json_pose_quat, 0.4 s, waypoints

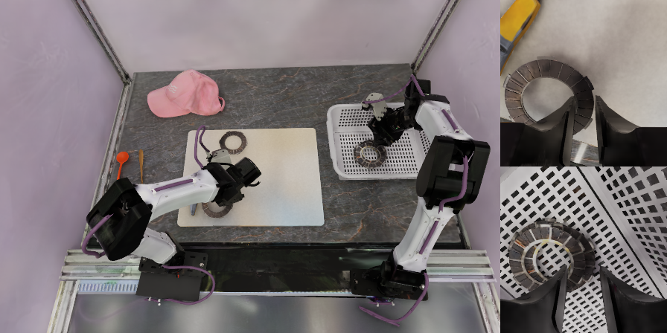R 448 -299 57, 28 42 -87, 86 -51 3, 35. L 209 168 41, 42 23 -88, 42 -91 -3, 20. Camera -133 5 945, 44 10 -89, 11 -99 -6
{"right": {"position": [0.448, -0.299, 0.057], "rotation": [0.116, -0.836, -0.484, -0.232], "gripper": 0.035}, "left": {"position": [0.209, 0.168, 0.041], "rotation": [0.069, -0.947, -0.206, -0.238], "gripper": 0.020}}

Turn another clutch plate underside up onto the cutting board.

{"right": {"position": [0.442, -0.298, 0.048], "rotation": [0.129, -0.840, -0.480, -0.218], "gripper": 0.034}, "left": {"gripper": 0.000}}
